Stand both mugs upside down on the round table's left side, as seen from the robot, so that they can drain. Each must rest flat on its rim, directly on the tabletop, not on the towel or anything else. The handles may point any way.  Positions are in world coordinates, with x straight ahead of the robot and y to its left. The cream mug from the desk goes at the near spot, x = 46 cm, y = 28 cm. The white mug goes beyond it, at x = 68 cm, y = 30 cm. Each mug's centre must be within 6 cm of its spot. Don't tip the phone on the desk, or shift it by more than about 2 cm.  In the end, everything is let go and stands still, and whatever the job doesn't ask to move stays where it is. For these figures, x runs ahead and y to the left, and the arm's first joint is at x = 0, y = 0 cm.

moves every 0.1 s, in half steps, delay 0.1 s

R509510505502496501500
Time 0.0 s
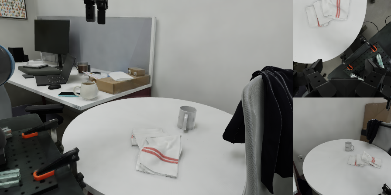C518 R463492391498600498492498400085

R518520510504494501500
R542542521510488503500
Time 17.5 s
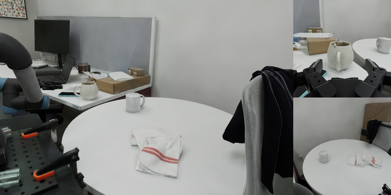C518 R378579530590507543543501410085

R511524504
R504518499
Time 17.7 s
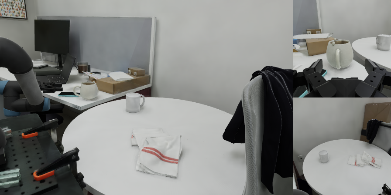C518 R379580531590507543543500410085

R499514496
R499512497
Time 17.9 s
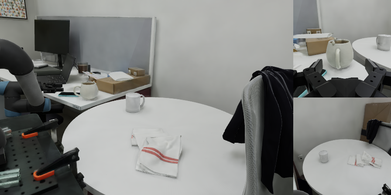C518 R379581531590507543543500410085

R499512497
R499510497
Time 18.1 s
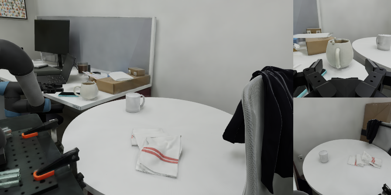C518 R379581530590507543543500410085

R499506497
R498504499
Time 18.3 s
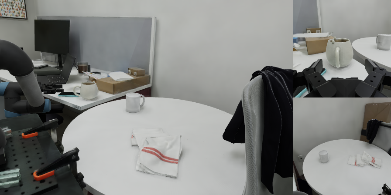C518 R379582530590507543543500410085

hold
hold
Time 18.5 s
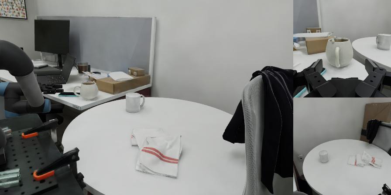C518 R379582530590507543544500410085

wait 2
R510502507499500502460
R519502512499502502460
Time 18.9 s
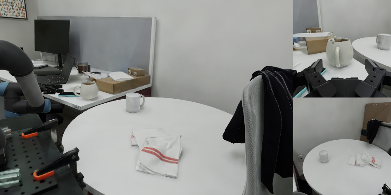C518 R379583530590507544544500410084

R537504537499504504461
R546502554498506506475
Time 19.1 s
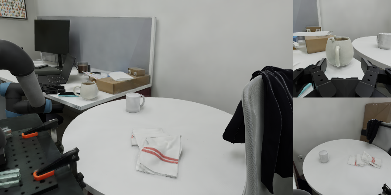C518 R382583532590508543543500410055

R561506559498504506490
R569506548
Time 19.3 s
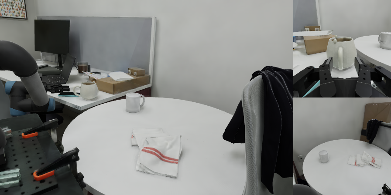C518 R387584538591510541541500409044

R562504536
R551504526
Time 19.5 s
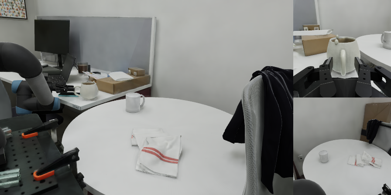C518 R393584542590511541541500409045

R531502514
R523500507
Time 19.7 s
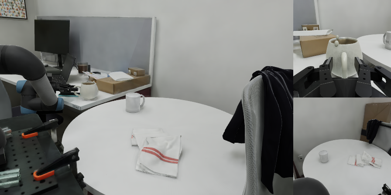C518 R396585543590511541541500409045

R511500504
R508500502
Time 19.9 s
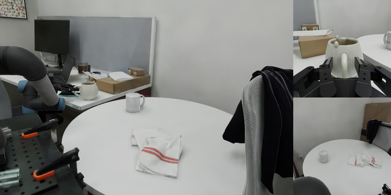C518 R397585544590511541541500409045

hold
hold
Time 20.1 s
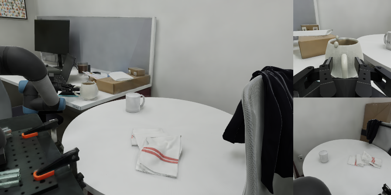C518 R397585544590511541541500409045

hold
hold
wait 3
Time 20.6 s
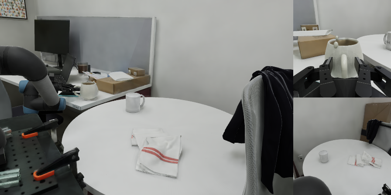C518 R397585544591511541541500409045

R501500498500502500460
R501500498500502500460
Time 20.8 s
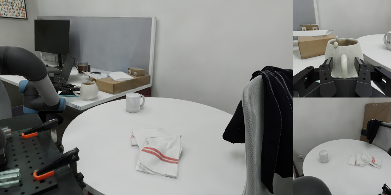C518 R397585544591511541541500409043

R500500500500500500460
R497500501500500500471
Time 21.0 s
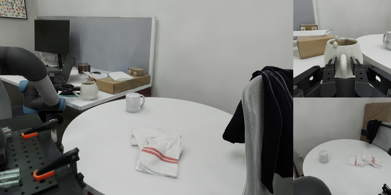C518 R397585544591511541541500409014

R498500499500500500486
R501500498500500500489
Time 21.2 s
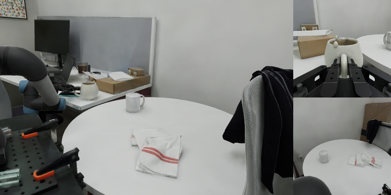C518 R397585544591511540541500409011

R500500500500500500489
R499500502500500500489
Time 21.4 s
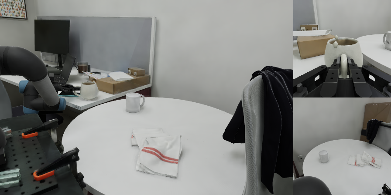C518 R397585544591510541541500409011

hold
hold
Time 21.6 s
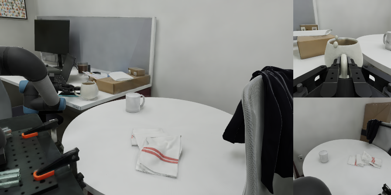C518 R397585544591510540541500409011

hold
hold
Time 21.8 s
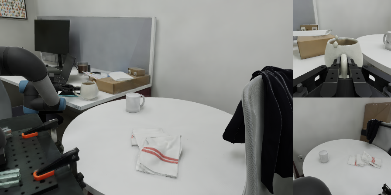C518 R397585544591510541541500409011

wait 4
R500492500
R500486500
R500464500
R499444502
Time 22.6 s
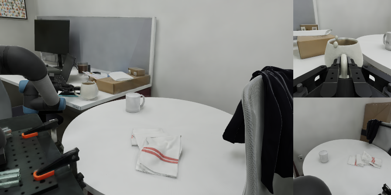C518 R397584543591511540541499409011

R506416506482496497490
R511400512465492491490
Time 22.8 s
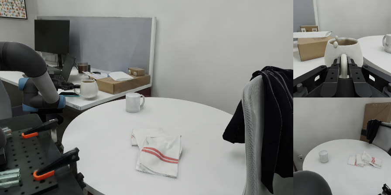C518 R397579543591511541541497409011

R528406511431488485490
R539422508412488481490
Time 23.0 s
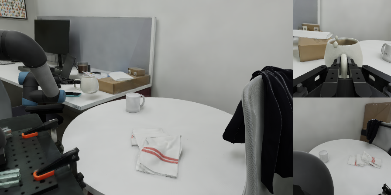C518 R399571544590515542544478413011

R550448493397490483490
R550460482397492487490
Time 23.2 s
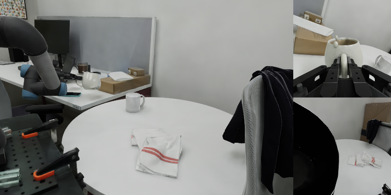C518 R403567544589523538545448427011

R551476463400494492490
R552482455401496495490
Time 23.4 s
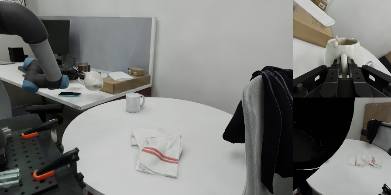C518 R408566541589532531544426450011

R552490439404500498490
R551492430408502501490
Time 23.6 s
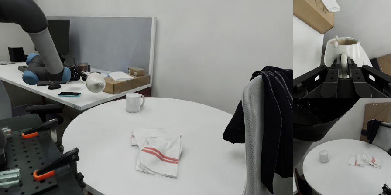C518 R412566536590539520544413476011

R551492415411504502490
R551492409413504504490
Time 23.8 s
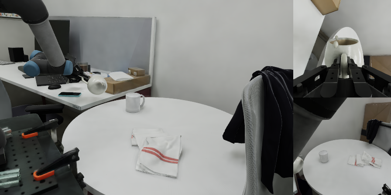C518 R417567528589544507544410501011

R551490396413506503490
R550490392413508503490
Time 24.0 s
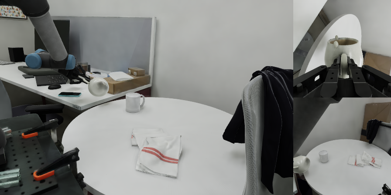C518 R421568519589545492546415526011

R550488386414508501490
R551486384414508501490
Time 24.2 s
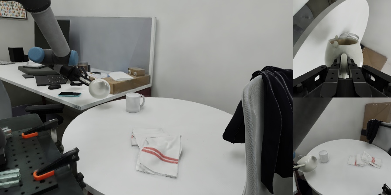C518 R425568508588541478547426548011

R552484380412506500490
R551484382410504499490
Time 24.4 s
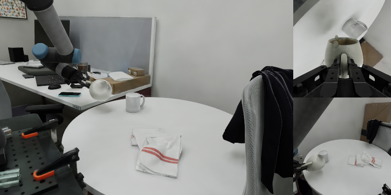C518 R430567496588533465548442566011

R549488388410500499490
R548496391408496501490
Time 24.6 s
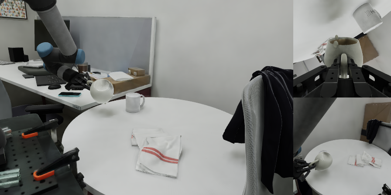C518 R434566486587522456549463579011

R542512412420494502490
R535526429432492502490
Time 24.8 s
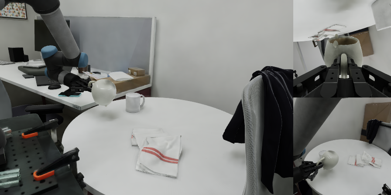C518 R438566476588509453547487587011

R519532466466496502490
R508528488487498500490
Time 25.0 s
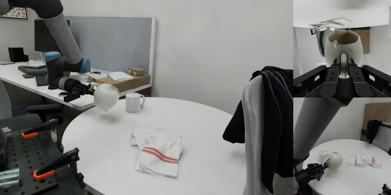C518 R440570472589503454546501589011

R501516504
R501506503
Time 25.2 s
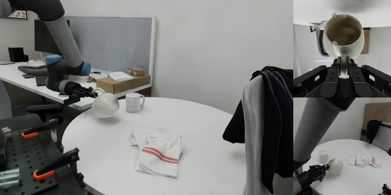C518 R440571472589503454546501589011

hold
hold
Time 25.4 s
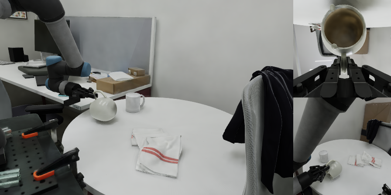C518 R440571472589503454546501589011

hold
hold
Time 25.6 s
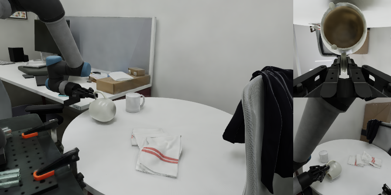C518 R440571472589503454546501589011

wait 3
R495502503
R491504503
R478506510
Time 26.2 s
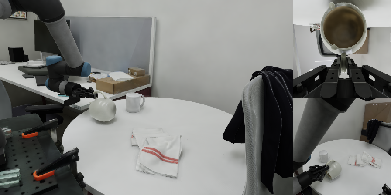C518 R440572473589503454546500589011

R470508516
R460510521
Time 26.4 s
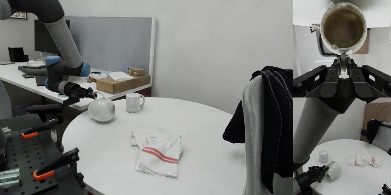C518 R438572474589503454546500589011

R456512520
R456514520
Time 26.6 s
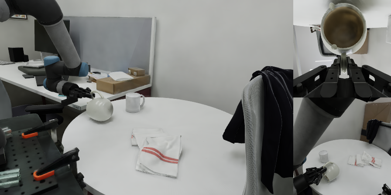C518 R434573476589503454546500589011

R459514519
R469510513
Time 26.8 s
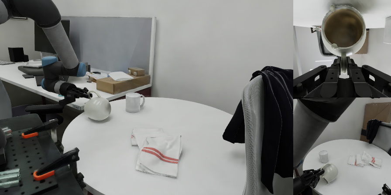C518 R431574478589503454546500589011

R477508507
R487506502
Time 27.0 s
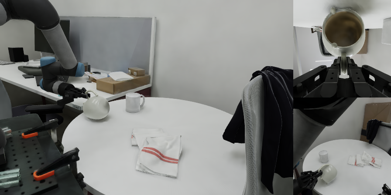C518 R429574479589503454546500589011

R491506501
R496504499
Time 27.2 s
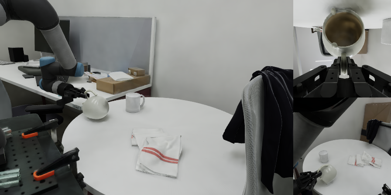C518 R428574479589503454546500589011

R496504499
R497504497
R497504497
R497504497
R498504499
R498504499
R499504497
R499504497
R499504497
R499504497
R499504497
R494504500
R491504501
R481506507
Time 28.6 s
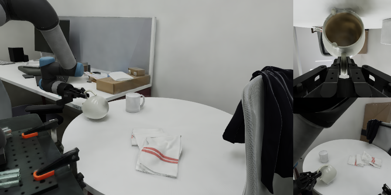C518 R427575480589503454546500589011

R476508509
R466514515
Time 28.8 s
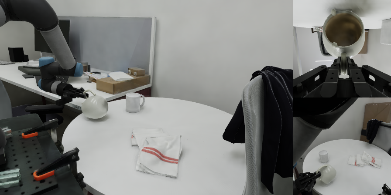C518 R425575480589503454546500589011

R464518516
R461524517
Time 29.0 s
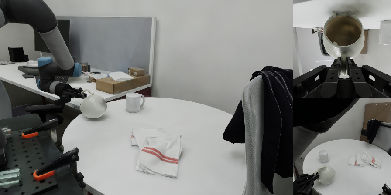C518 R422576482589503454546500589011

R461526517
R461530517
